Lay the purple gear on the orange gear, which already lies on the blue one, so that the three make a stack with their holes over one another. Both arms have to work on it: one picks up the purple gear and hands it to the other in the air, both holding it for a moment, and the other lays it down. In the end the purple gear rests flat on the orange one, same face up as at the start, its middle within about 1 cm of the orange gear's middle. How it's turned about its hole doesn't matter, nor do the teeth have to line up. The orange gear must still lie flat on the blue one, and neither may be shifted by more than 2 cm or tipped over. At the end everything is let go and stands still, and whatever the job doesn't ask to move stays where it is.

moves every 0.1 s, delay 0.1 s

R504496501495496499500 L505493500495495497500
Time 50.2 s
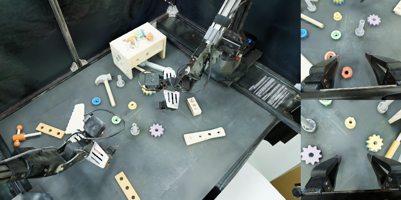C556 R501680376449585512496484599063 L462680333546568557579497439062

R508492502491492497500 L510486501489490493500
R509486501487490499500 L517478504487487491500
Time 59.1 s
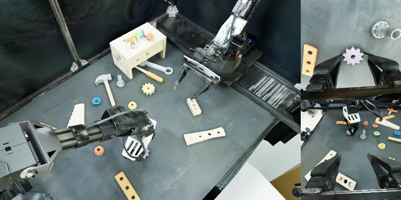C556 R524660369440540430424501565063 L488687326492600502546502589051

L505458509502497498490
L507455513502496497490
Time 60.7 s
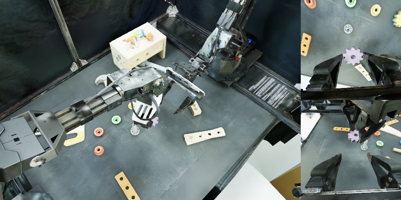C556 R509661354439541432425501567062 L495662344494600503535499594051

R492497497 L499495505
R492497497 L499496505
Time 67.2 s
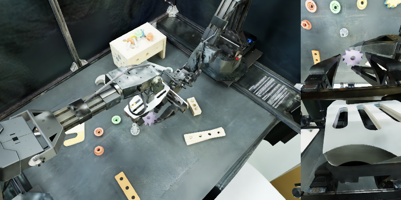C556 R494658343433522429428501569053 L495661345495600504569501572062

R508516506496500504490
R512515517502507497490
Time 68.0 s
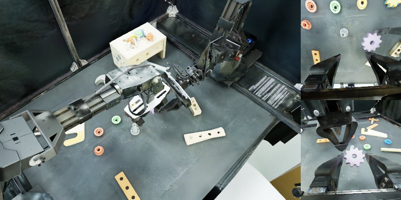C556 R498664358420527447446503584053 L495661345495600504569501572062

R497507543505512492490
R493507547504512493490
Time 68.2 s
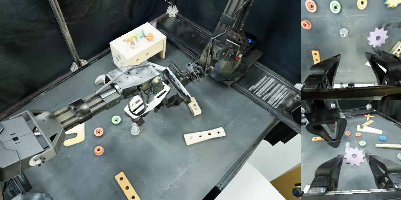C556 R498665364418532452451502587053 L495661345495600504569501572062

R492507546504510494490
R491507544504508495490
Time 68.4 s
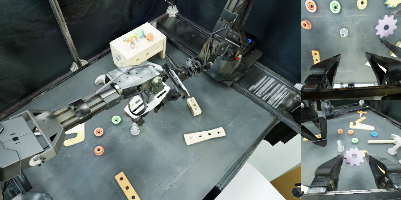C556 R496666371416536459457502590053 L495661345495600504569501572062

R494505532503505496490
R496505526502502498490
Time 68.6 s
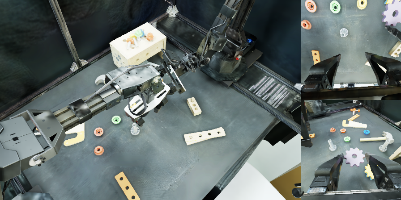C556 R493666380415539465462501593053 L495661345495600504569501572062

R497505522
R496505522
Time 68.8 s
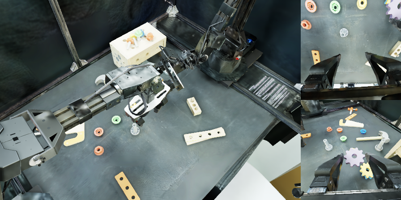C556 R492667383415539465462501593053 L495661345495600504569501572062

R497504519
R498503515
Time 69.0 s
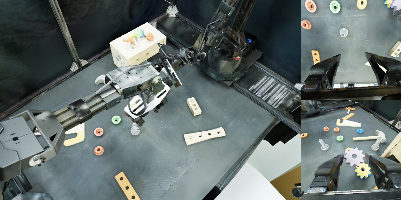C556 R491667386415539465462501593053 L495661345495600504569500572062

R499503513
R500503511
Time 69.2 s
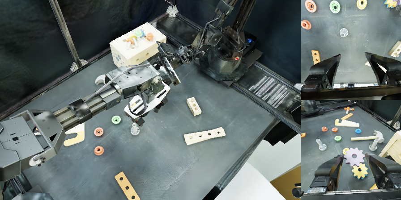C556 R490667388415539465462501593053 L495661345495600504569500572062

R501503510
R501504509
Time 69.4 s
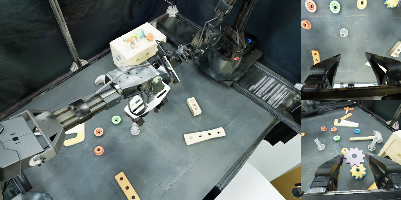C556 R490667389415539465462500592053 L495661345495600504569500572062

R501503509
R501503509
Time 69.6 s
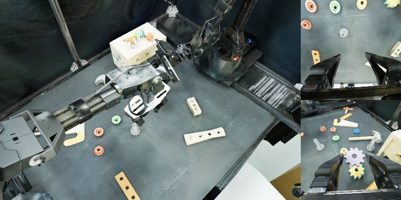C556 R489667390415539465462500592053 L495661345495600504569500572062

R502504507
R502503505
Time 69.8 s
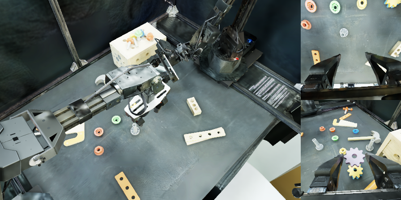C556 R489667391415539465462500592053 L495661345495600504569500572062

R503504503
R502503503
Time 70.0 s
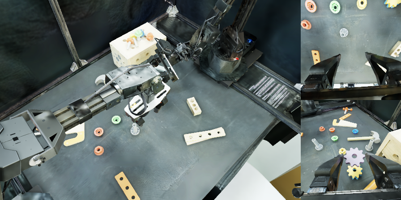C556 R489667392415539465462500592053 L495661345495600504569500572062

R503504503
R503504503
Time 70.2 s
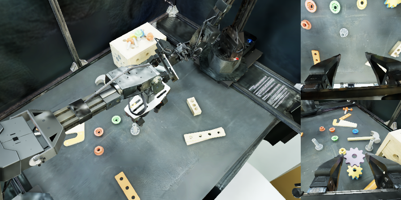C556 R489667392415539465462500592053 L495661345495600504569500572062

R502503502
R501502502
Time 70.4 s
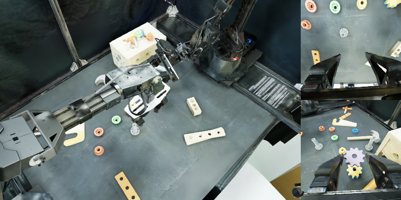C556 R489667392415539465462500592053 L495661345495600504569500572062

hold
hold
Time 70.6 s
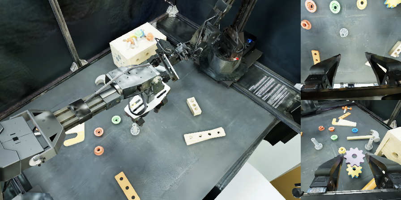C556 R490668392415540465462501593053 L495661345495600504569500572062

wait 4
R503512501
R505521502
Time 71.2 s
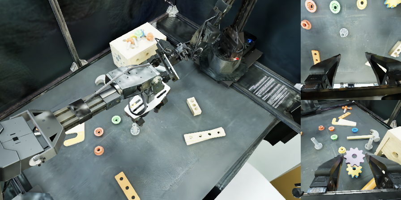C556 R490668392415540465462501593053 L495661345495600504569500572062

R506524503
R505518502
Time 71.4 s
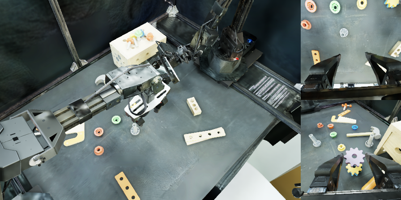C556 R491673393415540465462500593053 L495661345495600504569500572062

R503515501
R501513500
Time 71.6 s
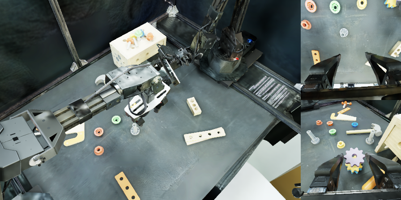C556 R491676393415540465462500593053 L495661345495600504569500572062

R501513501
R501510500
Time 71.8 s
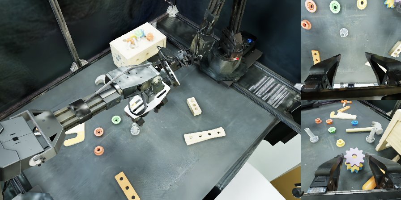C556 R491678393415540465462500593053 L495661345495600504569500572062

R500508500
R500507500
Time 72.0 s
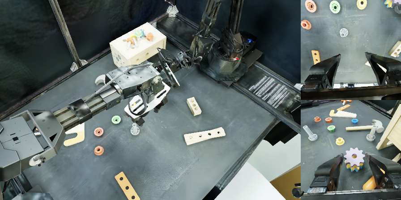C556 R492680393415540465462500593053 L495661345495600504569500572062

R500506500
R500506500
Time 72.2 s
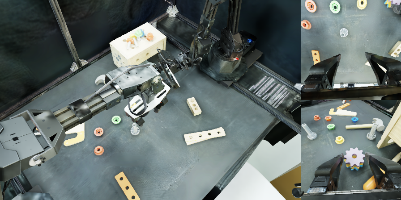C556 R492682394415540465462500593053 L495661345495600504569500572062

R499504499
R499501499
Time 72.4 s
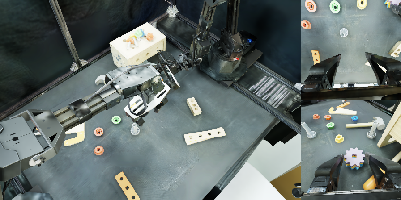C556 R492683394415540465462500593053 L495661345495600504569500572062

hold
hold
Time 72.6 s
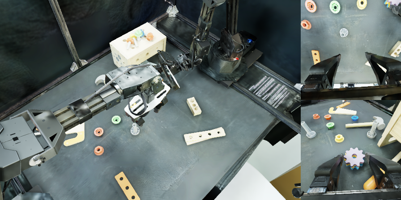C556 R492683394415540465462500593053 L495661345495600504569500572062

hold
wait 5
R500501500500500499514
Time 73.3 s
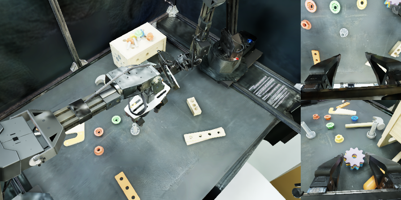C556 R492683394415540465463500593053 L495661345495600504569500572062

R500501500500500499510
R500500500500500500509
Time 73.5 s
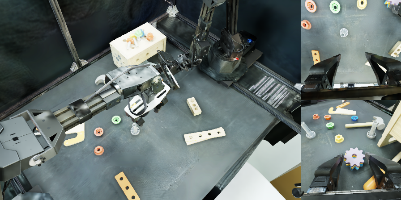C556 R492684394415541466463501593060 L495661345495600504569500572062

hold
hold
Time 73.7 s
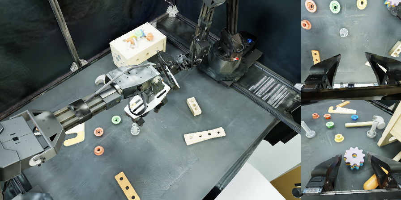C556 R492683394415540466463501593061 L495661345495600504569500572062

hold
hold
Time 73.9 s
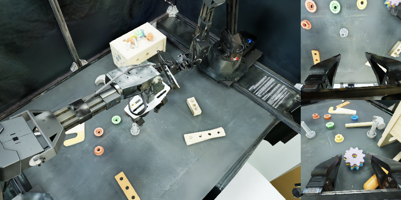C556 R492683394415540466463501593061 L495661345495600504569500572062

R500488500
R501478501
R506461502
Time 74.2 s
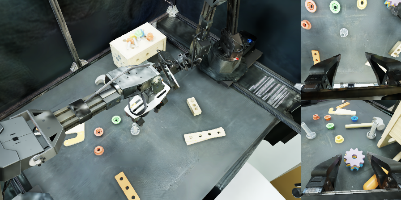C556 R491680393415540465463501593061 L495661345495600504569500572062

R511452504
R510467504
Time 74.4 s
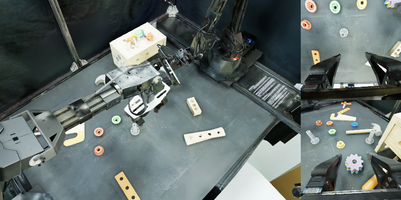C556 R492670394415539465463501593061 L495661345495600504569500572062

R507488503
R504501502
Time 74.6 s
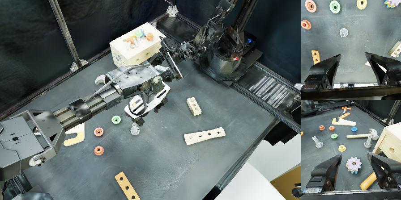C556 R493667394415539465463501593061 L495661345495600504569500572062

R503502501
R503502501
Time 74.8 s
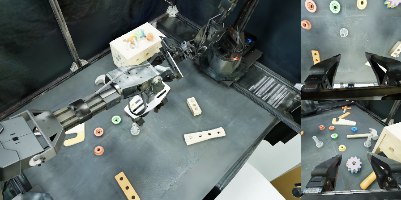C556 R493667394415539465463501593061 L495661345495600504569500572062

R502502501
R502502501
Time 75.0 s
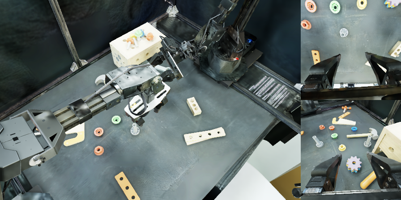C556 R493667394415539465463501593061 L495661345495600504569500572062

hold
hold
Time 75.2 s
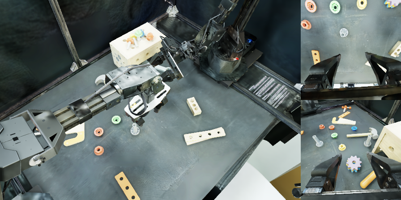C556 R494667394415540465463501593061 L495661345495600504569500572062

hold
hold
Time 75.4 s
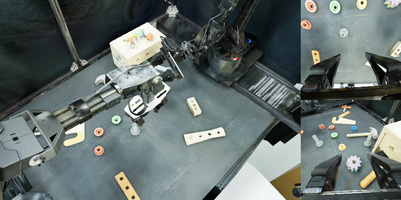C556 R494667394415540465463501593061 L495661345495600504569500572062

hold
hold
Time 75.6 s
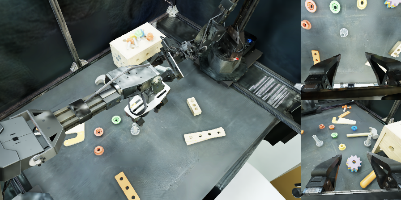C556 R494667394415540465463501593061 L495661345495600504569500572062

hold
hold
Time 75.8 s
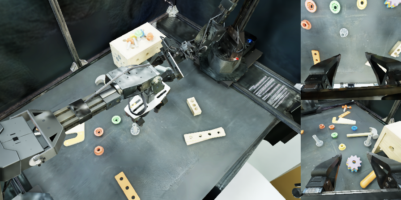C556 R494667394415540465463501593061 L495661345495600504569500572062

hold
hold
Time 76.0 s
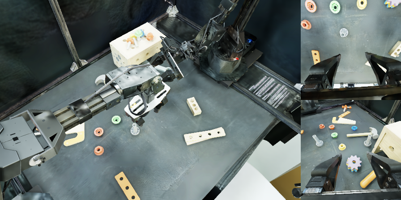C556 R494667394415540465463501593061 L495661345495600504569500572062

hold
hold
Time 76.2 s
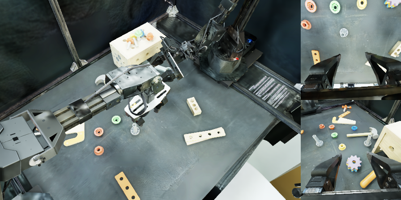C556 R494668394415540465463501593061 L495661345495600504569500572062

hold
hold
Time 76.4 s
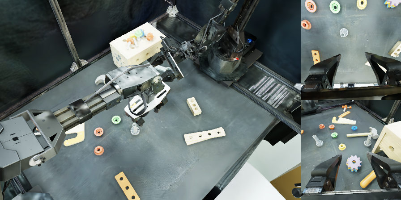C556 R494668394415540465463501593061 L495661345495600504569500572062

done
